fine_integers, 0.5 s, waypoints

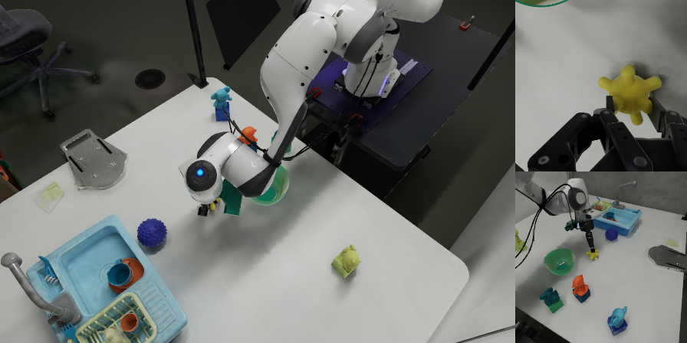R 676 -92 60, -21 -32 -92, 78 52 -36, 42. Camera 948 384 989, -40 -39 -83, -70 71 0
67586,-9165,5958,-14001,-27036,6070,4250

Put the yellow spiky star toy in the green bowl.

66151,-8302,10621,-15143,-26610,5209,212
